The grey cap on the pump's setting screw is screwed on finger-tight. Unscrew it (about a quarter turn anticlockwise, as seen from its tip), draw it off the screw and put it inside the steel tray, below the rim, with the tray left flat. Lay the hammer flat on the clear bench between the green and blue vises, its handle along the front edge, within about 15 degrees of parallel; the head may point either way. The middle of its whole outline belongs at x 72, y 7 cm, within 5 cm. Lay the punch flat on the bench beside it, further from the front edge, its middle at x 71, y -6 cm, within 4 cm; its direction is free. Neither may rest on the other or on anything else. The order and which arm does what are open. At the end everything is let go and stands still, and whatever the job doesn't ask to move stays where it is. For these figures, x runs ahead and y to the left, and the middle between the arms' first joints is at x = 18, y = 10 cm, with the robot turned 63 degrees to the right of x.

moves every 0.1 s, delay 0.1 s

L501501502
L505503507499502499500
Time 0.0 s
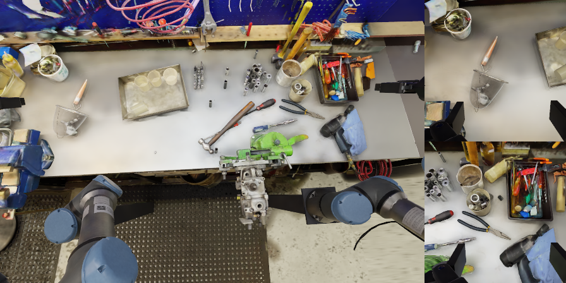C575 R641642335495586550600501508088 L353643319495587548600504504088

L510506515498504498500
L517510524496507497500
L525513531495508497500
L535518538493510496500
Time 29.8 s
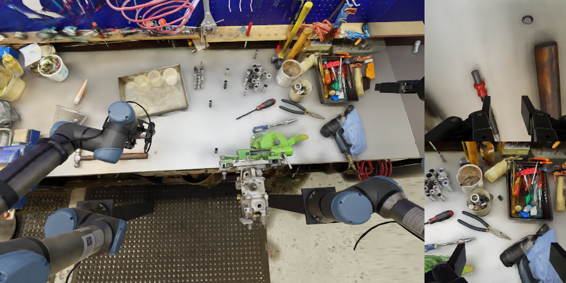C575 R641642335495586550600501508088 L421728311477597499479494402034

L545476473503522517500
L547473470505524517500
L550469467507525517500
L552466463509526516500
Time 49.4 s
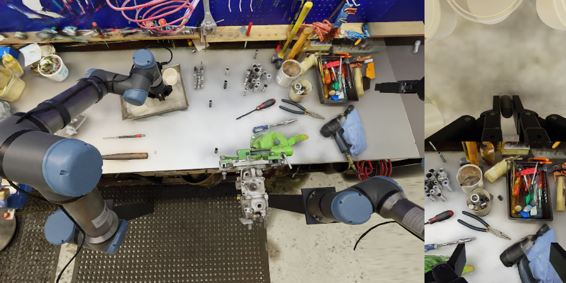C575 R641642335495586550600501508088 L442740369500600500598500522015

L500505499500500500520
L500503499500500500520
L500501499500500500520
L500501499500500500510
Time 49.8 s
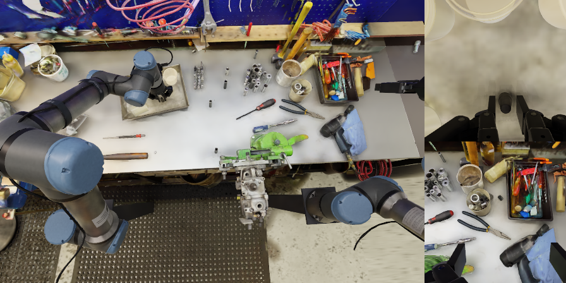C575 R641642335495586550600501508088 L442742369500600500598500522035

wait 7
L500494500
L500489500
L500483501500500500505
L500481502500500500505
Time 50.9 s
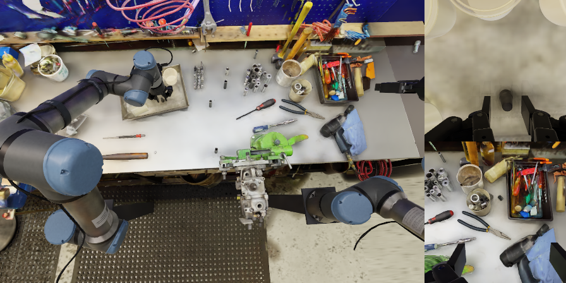C575 R641642335495586550600501508088 L441741368500600499598501522035

L500481502500500500508
L500482501
L500482502501500499506
L500481502
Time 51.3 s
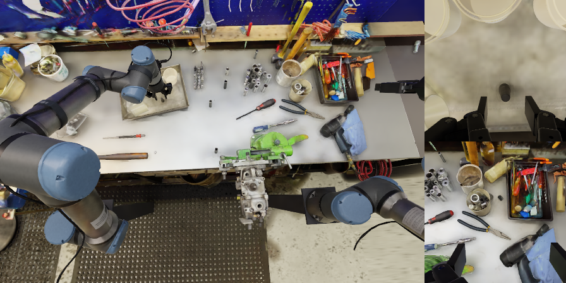C575 R641642335495586550600501508088 L442734368500600499598501522042

L500481502501500500505
L500481501
L500482501501500500505
L500482501
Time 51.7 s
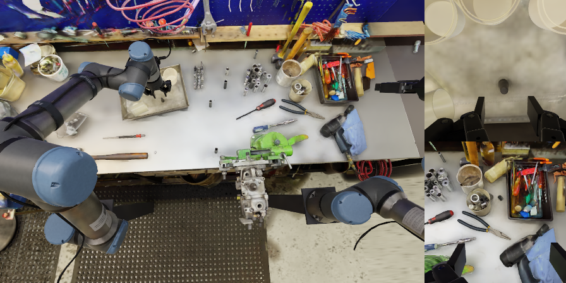C575 R641642335495586550600501508088 L442729368500600499598500522048

L500488502
L499493502
L499497502
L499497501
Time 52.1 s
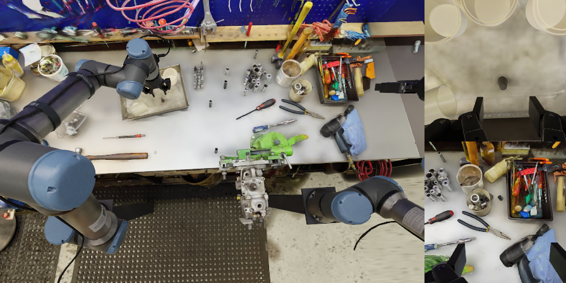C575 R641642335495586550600501508088 L442726368500600500598500522050

L500497501
L500498501
hold
hold
hold
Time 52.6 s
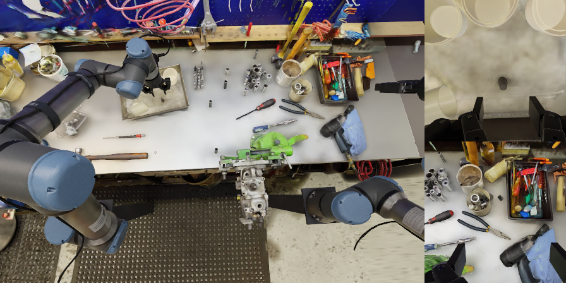C575 R641642335495586550600501508088 L442726369500600500598500522050

hold
hold
hold
hold
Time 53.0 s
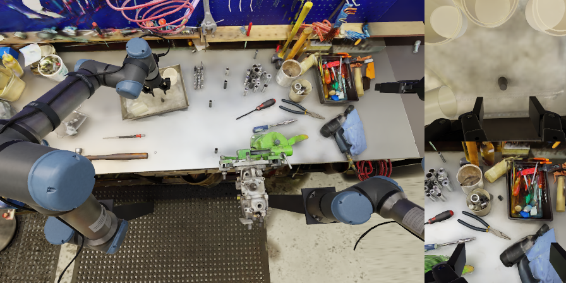C575 R641642335495586550600501508088 L442726369500600500598500522050

hold
hold
hold
hold
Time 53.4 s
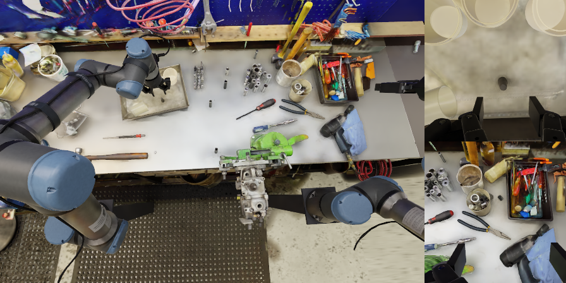C575 R641642335495586550600501508088 L442726369500600500598500522050

hold
hold
hold
hold
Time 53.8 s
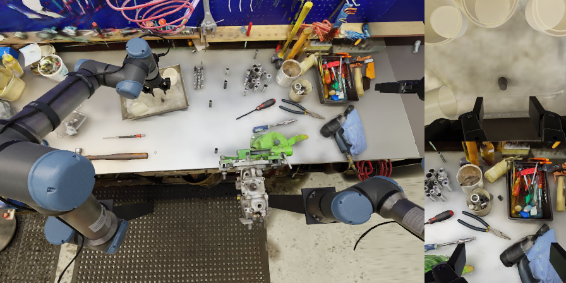C575 R641642335495586550600501508088 L442726369500600500598500522050

done
